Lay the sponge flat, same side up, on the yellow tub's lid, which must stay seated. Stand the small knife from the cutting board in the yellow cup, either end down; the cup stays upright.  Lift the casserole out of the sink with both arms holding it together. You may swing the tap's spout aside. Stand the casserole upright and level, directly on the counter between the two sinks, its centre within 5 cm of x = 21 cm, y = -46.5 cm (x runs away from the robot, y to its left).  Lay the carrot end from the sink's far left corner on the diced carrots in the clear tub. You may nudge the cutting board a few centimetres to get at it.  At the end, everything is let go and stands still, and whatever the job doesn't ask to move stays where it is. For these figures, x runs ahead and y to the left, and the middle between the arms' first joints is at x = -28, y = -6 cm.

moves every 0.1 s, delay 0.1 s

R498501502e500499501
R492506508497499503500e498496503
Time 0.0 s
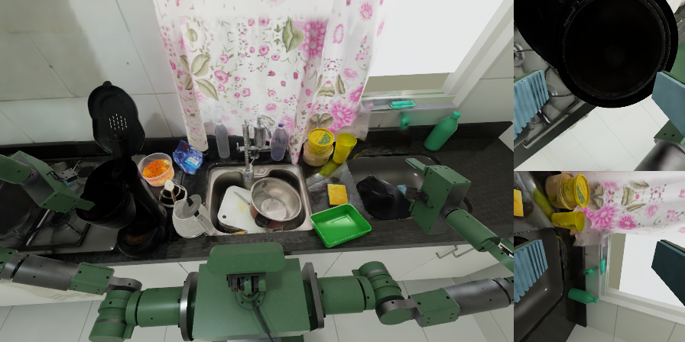C551 R600630354494534594496406534086e674650293 L368633342497595531576523439086e318621292

R484511513494499506500e497490505
R476516518491499507500e494484507
R469522522489499509500e492480510
R465529525486500512500e490478512
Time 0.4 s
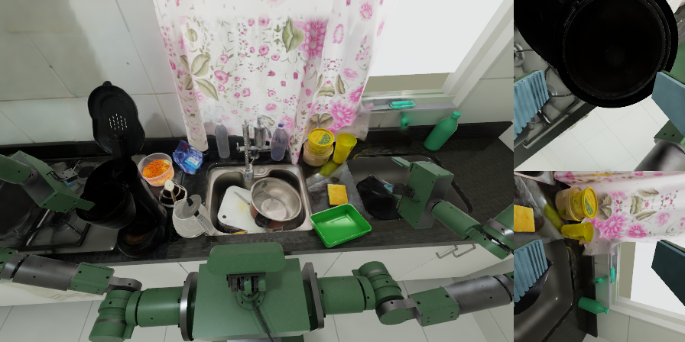C551 R592635359490542590503410543086e671644295 L368633342497595531576523439086e318621292

R463535526484501514500e488475513
R462542526482504515500e485472515
R463549526480507515500e481468516
R466554525479510516500e479467516
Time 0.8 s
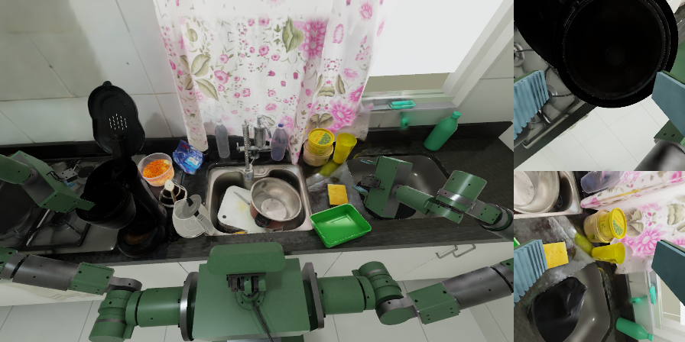C551 R575650369482560578522425563086e665633300 L368633342497595531576523439086e318621292

R472558523478514516500e476467517
R479561521478518515500e474467517
R486562519479522515500e471467517
R494562518481525514500e470469516
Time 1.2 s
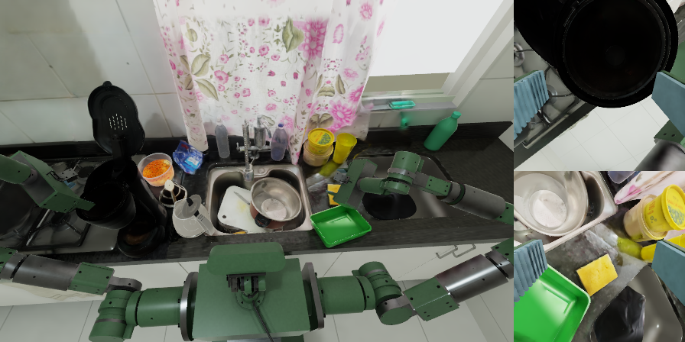C551 R563674378481578560553457573086e655619306 L368633342497595531576523439086e318621292

R503560517483527512500e468470515
R512556517486528511500e467472514
R519550516489529509500e468475513
R525545515491529507500e467477514
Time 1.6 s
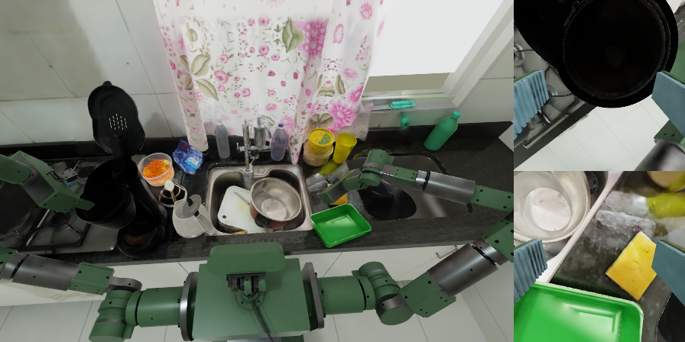C551 R565697385487588546585485551086e641607311 L368633342497595531576523439086e318621292

R529539514493528506500e468480512
R530531513496526505500e470483510
R531525513498524504500e472485509
R529519511500520503500e476488507
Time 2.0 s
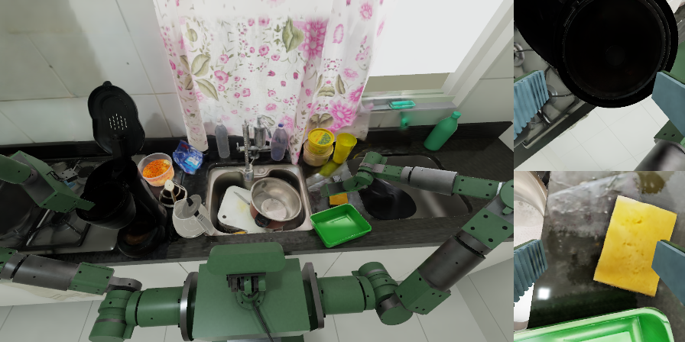C551 R576711392497591542599497514086e628598314 L368633342497595531576523439086e318621292

R525514508500516502500e481491506
R519509505500511501500e487495505
R512506503500507500500e492497504
R505504501e497500503
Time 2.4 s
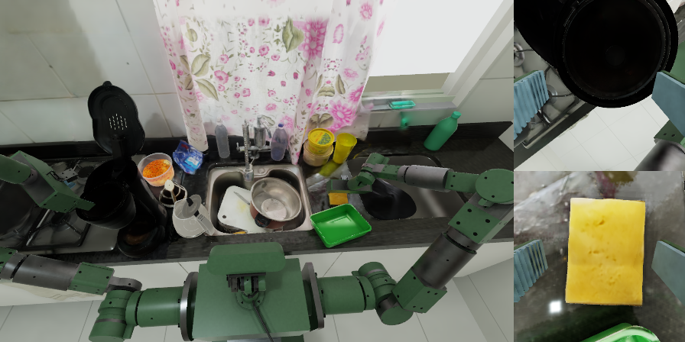C551 R585716396503590543600500493086e621594316 L368633342497595531576523439086e318621292

R502503500
R501503500
R501503499
R501501499
